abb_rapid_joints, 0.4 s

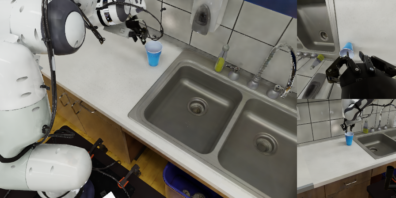R joints 33 26 -14 -105 -14 141 26, 668 192 371, 27 -17 -95, 0 98 -18, 46. Camera 14 -319 1098, 46 32 -83, 58 -82 0
MoveAbsJ [32.7,26.5,-14.5,-104.9,-13.6,141.1,25.9], vmax, fine, tool0;
g_MoveTo 46.2;

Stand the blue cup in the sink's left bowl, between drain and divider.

MoveAbsJ [29.0,31.3,-11.0,-96.3,-7.2,134.9,21.3], vmax, fine, tool0;
g_MoveTo 46.0;
